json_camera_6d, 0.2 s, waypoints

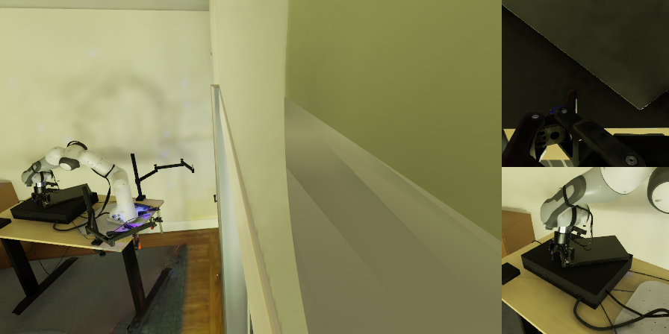R -1623 303 2099, -9 97 24, 98 13 -17, 75. Camera 1154, 0 -91 -41
{"arm": {"position": [-1.623, 0.303, 2.099], "rotation": [0.194, -0.216, 0.957, 0.977, 0.129, -0.169], "gripper": 0.075}}

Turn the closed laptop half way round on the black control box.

{"arm": {"position": [-1.651, 0.290, 2.141], "rotation": [0.266, -0.253, 0.930, 0.958, 0.179, -0.225], "gripper": 0.075}}
